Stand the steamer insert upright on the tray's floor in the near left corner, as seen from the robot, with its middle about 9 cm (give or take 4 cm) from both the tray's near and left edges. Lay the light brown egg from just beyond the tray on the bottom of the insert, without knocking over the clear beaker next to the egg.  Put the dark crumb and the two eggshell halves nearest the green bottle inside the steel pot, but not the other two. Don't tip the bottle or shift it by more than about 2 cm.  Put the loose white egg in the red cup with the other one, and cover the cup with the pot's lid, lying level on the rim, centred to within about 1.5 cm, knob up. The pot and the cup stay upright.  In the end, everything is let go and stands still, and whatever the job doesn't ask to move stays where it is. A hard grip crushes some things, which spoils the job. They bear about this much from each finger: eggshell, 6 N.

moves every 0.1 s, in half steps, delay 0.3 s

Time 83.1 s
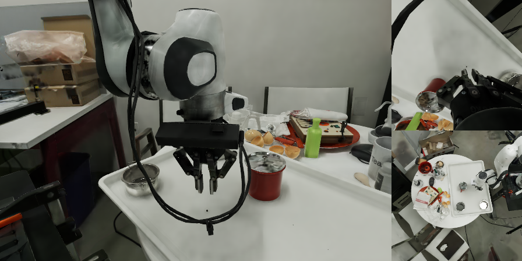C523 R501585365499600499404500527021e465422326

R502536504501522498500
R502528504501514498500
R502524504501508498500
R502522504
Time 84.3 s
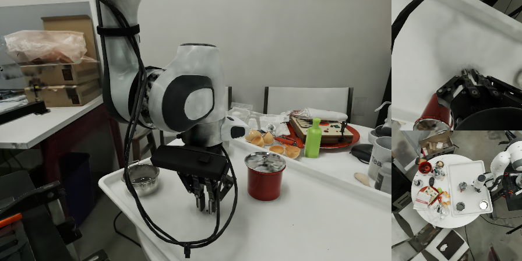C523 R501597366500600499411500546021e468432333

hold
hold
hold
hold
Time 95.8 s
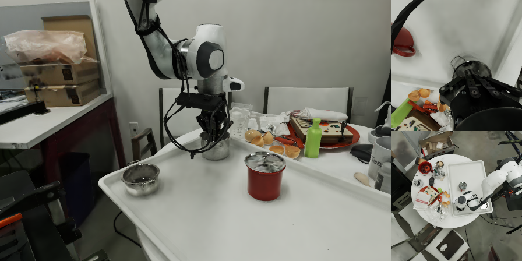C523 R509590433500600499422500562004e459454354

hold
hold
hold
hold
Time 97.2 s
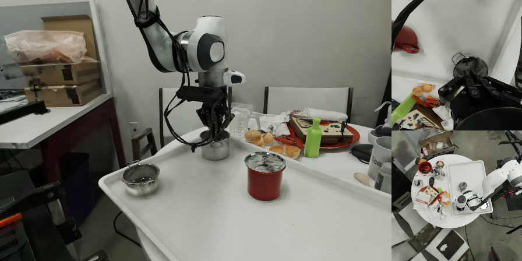C523 R511584434501600500422500563010e459450353

R574482458512528503500
R580496465515530503500
R581502470519530501500
R581506477519532501500
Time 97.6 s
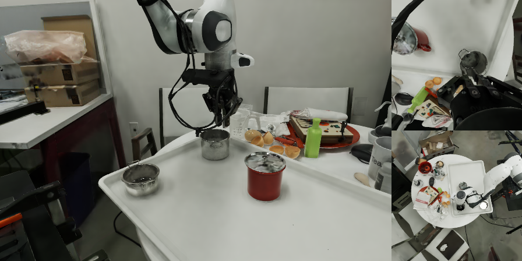C523 R517573431501600503426499568019e460443349

R580508482520532499500
R582510486520532499500
R583516489520532499500
R586522491522534500500
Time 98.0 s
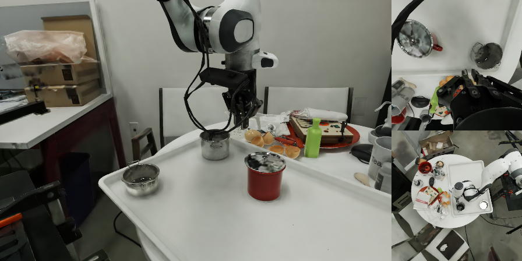C523 R529572425501600508436494577019e464442345

R589526493522536500500
R594530496522536500500
R598532499520536499500
R574528509516526498500
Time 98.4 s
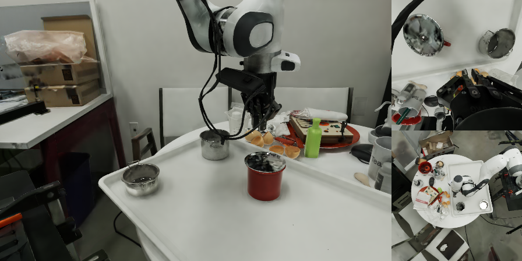C523 R540572419503599516447488584019e468443341

R569530513516526498500
R562530516516524498500
R562530516516524498500
R551526513513520499500
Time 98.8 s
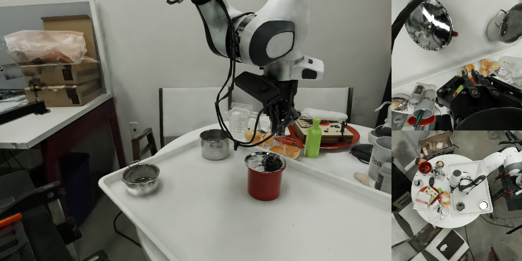C523 R553574414506597522461481590019e474448337

R548528515510516500500
R542530516510514500500
R538530519510512500500
R534530518507510500500
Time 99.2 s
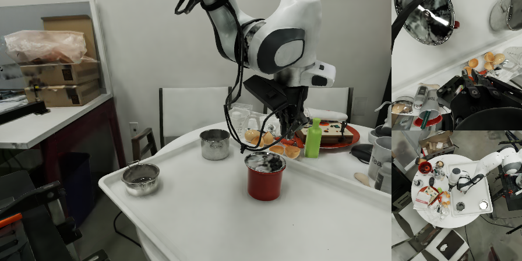C523 R559576413508596526469478592019e476452336

R534530518507510500500
R532528517507510500500
R530528516507510500500
R527526514507510500500
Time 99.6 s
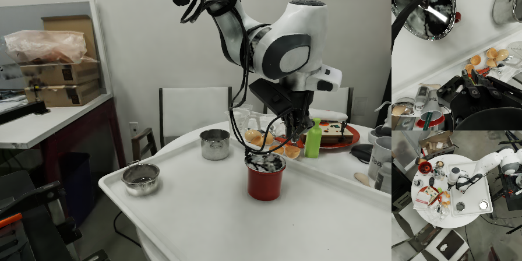C523 R562578413509596527471476593019e477455336

R523522513506508502500
R520518513506508502500
R515516513504506501500
R513514513504506501500
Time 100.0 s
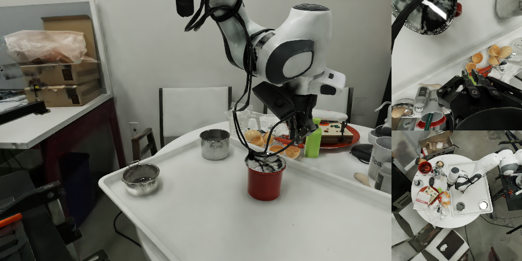C523 R565580414510595528473475593019e478459336

R511514512504506501500
R509514511504506501500
R509512511504506501500
R509510508
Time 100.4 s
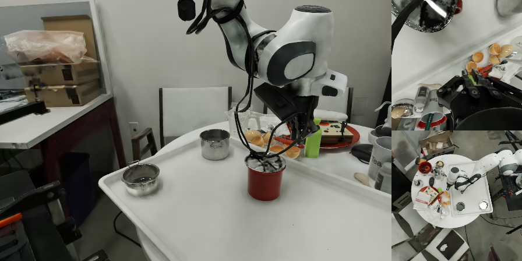C523 R566580414510595529474475593019e478460335

R508504506
R505500503
R502496501
R500496500
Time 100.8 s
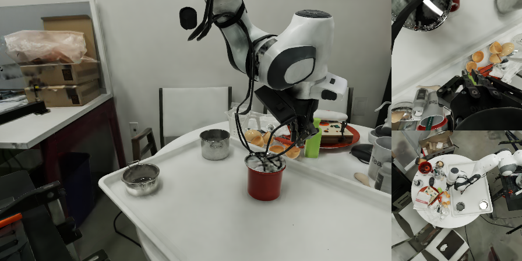C523 R567582415510595530476473593019e479463336

R498496499
R497498498
R497498498
R497498498
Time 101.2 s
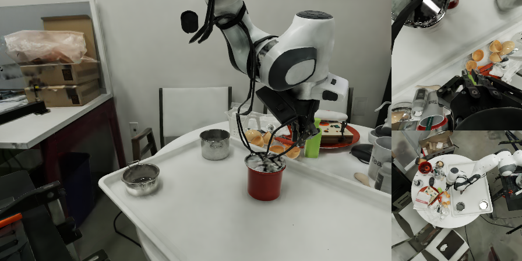C523 R568582415511595531477472593019e479464336

R497498498
R497498498
R497498498
R497498498
R497498498
R497498498
R497498498
R497498498
R497498498
R498496499
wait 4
